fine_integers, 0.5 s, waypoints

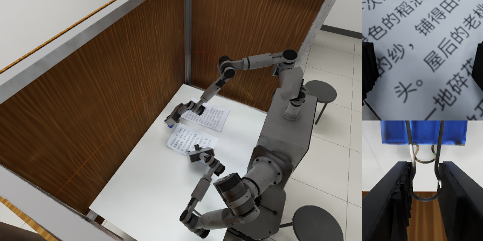R 581 -53 45, 56 -1 -83, 1 100 0, 19. L 315 69 20, 43 -44 -78, -71 -70 0, 72. Camera 93 682 1207, 28 -53 -80, -89 -46 0
58077,-5293,4533,88,25496,-62,1935,31509,6873,1950,25334,-10619,8798,7200

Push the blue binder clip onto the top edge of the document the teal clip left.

57644,-2221,4494,-11,25216,17,1925,31329,7010,1691,25396,-10628,8658,7200
